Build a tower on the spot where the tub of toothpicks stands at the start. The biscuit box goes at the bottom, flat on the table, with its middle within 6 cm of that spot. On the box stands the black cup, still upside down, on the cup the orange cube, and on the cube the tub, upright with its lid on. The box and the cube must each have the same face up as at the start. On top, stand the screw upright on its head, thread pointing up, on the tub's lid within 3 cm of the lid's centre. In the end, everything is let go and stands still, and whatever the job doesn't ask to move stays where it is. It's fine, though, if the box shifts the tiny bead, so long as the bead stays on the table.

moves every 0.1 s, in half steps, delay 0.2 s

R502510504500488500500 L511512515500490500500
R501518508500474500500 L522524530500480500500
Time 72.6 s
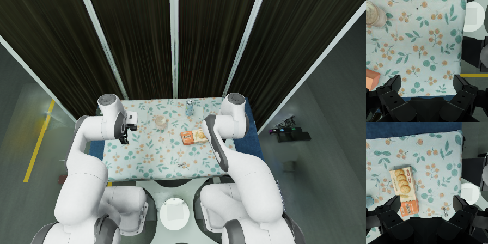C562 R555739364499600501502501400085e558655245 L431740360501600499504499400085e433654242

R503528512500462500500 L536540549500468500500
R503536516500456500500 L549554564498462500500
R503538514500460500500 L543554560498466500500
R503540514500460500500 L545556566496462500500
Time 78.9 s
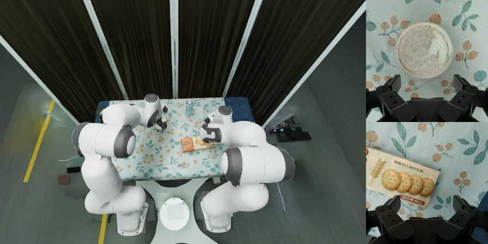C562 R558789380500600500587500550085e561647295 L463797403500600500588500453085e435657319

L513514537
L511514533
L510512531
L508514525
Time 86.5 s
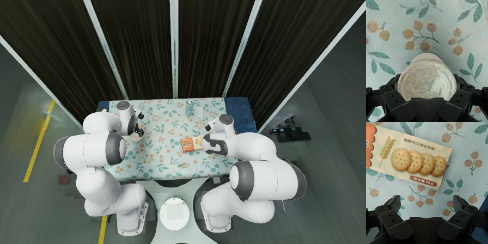C562 R557788367500600500589500546085e566646283 L427795389499600498589500455078e429651307

L496510520502504498490
L497510516
L497508514
L497504512
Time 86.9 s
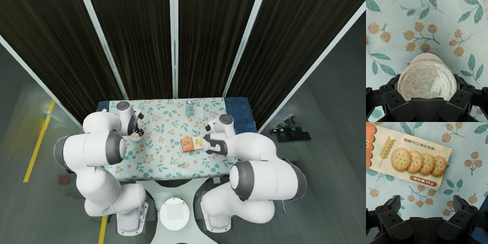C562 R557788367500600500589500546085e566646283 L426796390499600499589500455078e429652308

L499502508
L500498504
hold
L502496498
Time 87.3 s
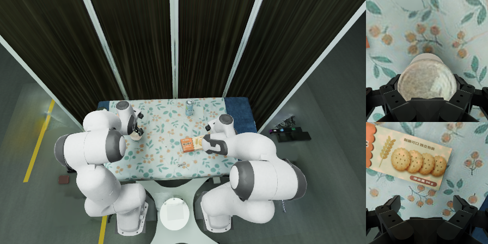C562 R557788367500600500589500546085e566646283 L426797391500600500589500454078e428652310

L504498496
L504498496
L502498496
L502498496
L502498496
L502498496
L502498496
L500498496
L500498496
L500498496
L500498496
L500498496
L500504496
L500510496
L500510496
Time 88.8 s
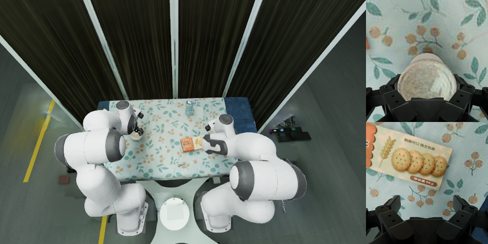C562 R557788367500600500589500546085e566646283 L426797392500600500589500454078e428652310

L500514498
L500518502
L500518504
L500520504
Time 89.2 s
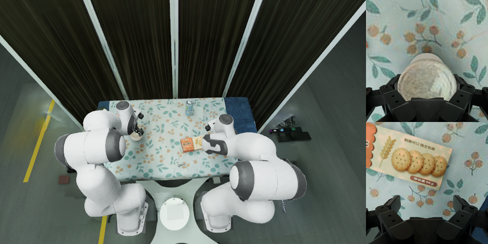C562 R557788367500600500589500546085e566646283 L426797391500600499589499454078e428652310

L500518506
L499514508
L499512510
L499510510
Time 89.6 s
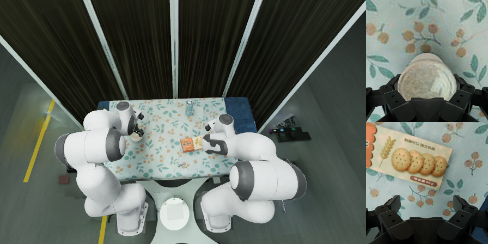C562 R557788367500600500589500546085e566646283 L426798390500600498589499454078e428653311

L499510510504500500514
L497508508502500500507
L498506504502500500507
L498502504
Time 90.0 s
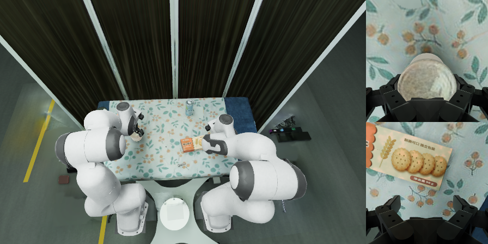C562 R557788367500600500589500546085e566646283 L426799391501600499589499454081e428653311

hold
hold
hold
hold
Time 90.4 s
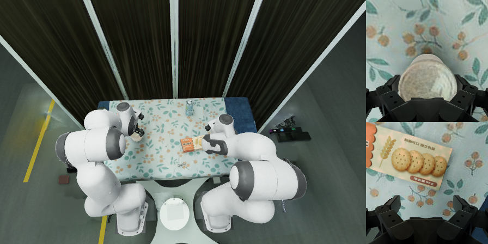C562 R557788367500600500589500546085e566646284 L426800391501600500589499454085e428653312

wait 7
R500522498 L500486500
R500544498 L500474500
R500568498 L500460498
R502588498 L500448494
R506596498 L499426490
R510596501498500494500 L499408488
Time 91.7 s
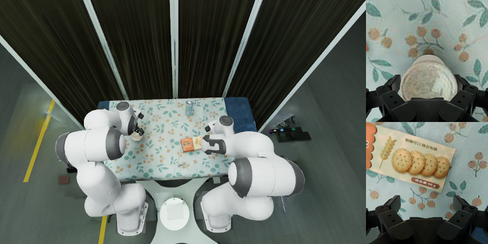C562 R556792367498600501589502546085e565646288 L426798393500600501589500454085e428653311

R507582507499498492500 L480402494498494500500
R505566512499498492500 L462404501498488498500
R499550518499498492500 L452418502498486498500
R490532525500498494500 L437438505496482496500
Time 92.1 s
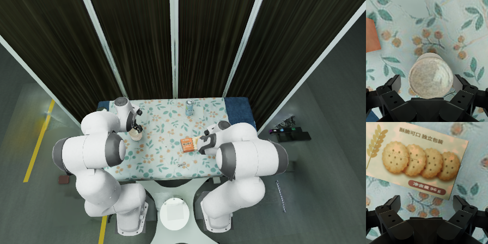C562 R556803366497600500589503545085e557648301 L424789394499600501589502455085e429651305

R484522529500498494500 L431452509496482496500
R480514528 L427462514494480494500
R484512523 L447472510494484494500
R472512524 L447478514496484494500
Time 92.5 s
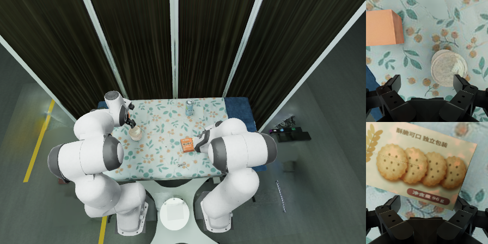C562 R554807368498600500589502546085e552650307 L413780397498600502593503463085e428649301

R460512527500504496500 L444482520496484494500
R449512532498506496500 L436482525496482494500
R456512527498506496500 L450486520494484494500
R454514526498506496500 L446486522494482494500
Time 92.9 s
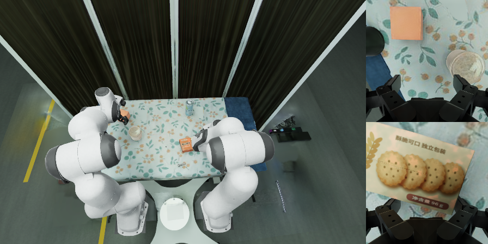C562 R551807370499600501589501546085e550651309 L402776400497600502596503471085e426650302

R452514526496508498500 L444488524494480494500
R445514530496508498500 L435486529496478494500
R454514524496508498500 L450488524497482492500
R452514526496508498500 L448490526497482492500
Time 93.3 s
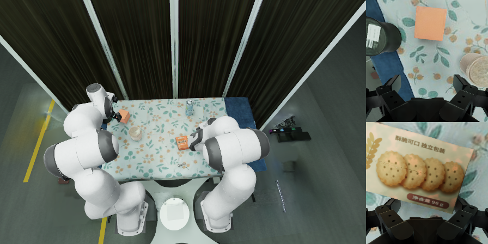C562 R544807374499600502589500545085e547651310 L391774404497600501598503479085e423651305

R450514526494508498500 L444492528497480492500
R443514530494508498500 L435492533497478492500
R454514524496506498500 L452494526497482492500
R450516528496508498500 L452510526497480492500
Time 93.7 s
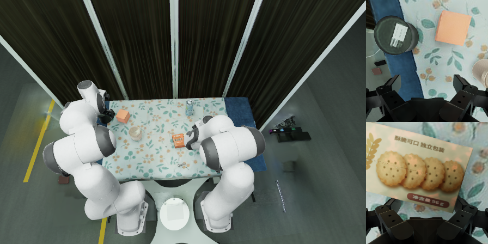C562 R538807377499600502590500543085e545652311 L379773407497600501599503488085e420653310

R446516528496508498500 L454526528499478492500
R441516529494508498500 L451536530499476492500
R429516536494510498500 L464550525499482492500
R418516542496510498500 L478560522498488494500
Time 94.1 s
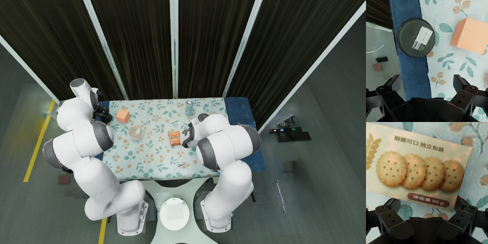C562 R531806381499600502591500541085e542654313 L369775411497600501600503498085e416657315

R410516547496512498500 L497544518500494494500
R406518549496512496500 L507526517502496494500
R406520549496512496500 L511504515502496494500
R406522551496512496500 L513492513504496494500
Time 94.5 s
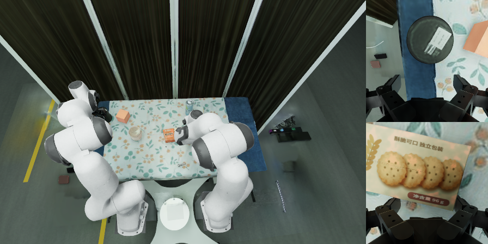C562 R520806386498600502593501538085e537655315 L364783412498600498600502502085e412661321

R408522551494512496500 L513486511504496494500
R412522549494512496500 L513488509504498494500
R437522539496508496500 L514490505
R443522534496508496500 L512494501
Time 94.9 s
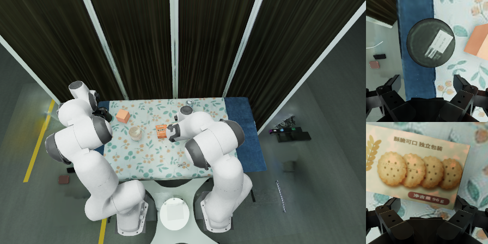C562 R507806393498600502594501533085e531659318 L364784413499600499600501504085e412662322

R452522528496508496500 L510494499
R452522526496508496500 L506496496
R456520525496506496500 L504496494
R460520521496506496500 L502496494
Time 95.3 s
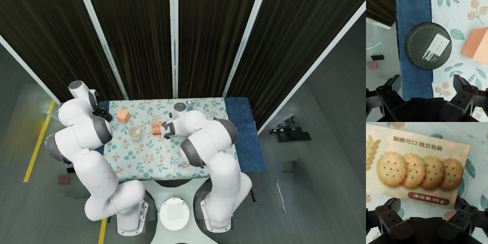C562 R499806397498600501595501531085e527662320 L365784414500600500600500505085e412662322

R467520517496506496500 L503498492
R473520516496506496500 L503500492
R475518514496506496500 L503500492
R477518512496504496500 L501500492
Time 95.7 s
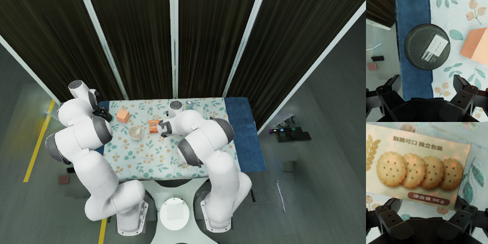C562 R493806400498600501596501529085e525664321 L365783415500600501600500504085e412662322

R477518512496504496500 L500500494
R477518510496504496500
R483518509496504496500
R488518505498504496500
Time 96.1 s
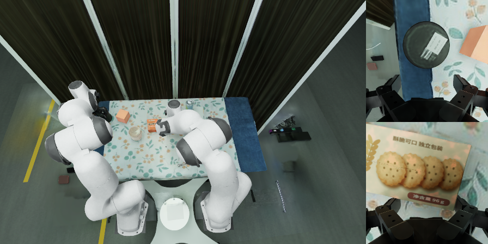C562 R491806401498600501596501528085e523665322 L365783414500600500600500503085e412661322

R492518503
R494518502
R494518502
R494518502
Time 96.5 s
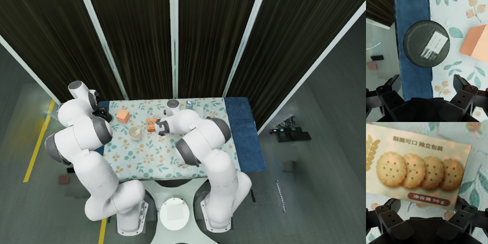C562 R490806402498600501596501528085e523665323 L365783413500600500600500503085e412661321

R496516502
R496512502
R498508502
hold
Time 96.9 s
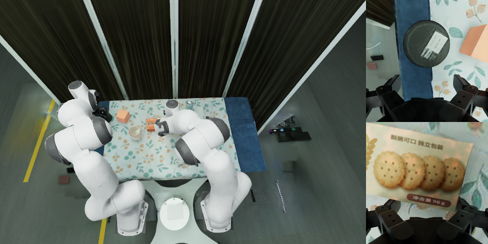C562 R489808402500600501596500527085e522666323 L365783413500600500600500503085e412661321

hold
R502496500
R502494500
R504496500
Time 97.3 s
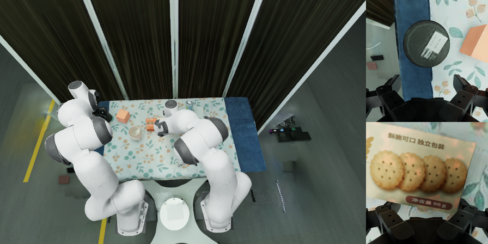C562 R489809402501600500596499527085e521667324 L365783413500600500600500503085e412661321

R504496500
R504496500
R504496500
R504496500
R502496500
R502496498
R500496498
R500496498
R500496498
R500496496
R500498496
hold
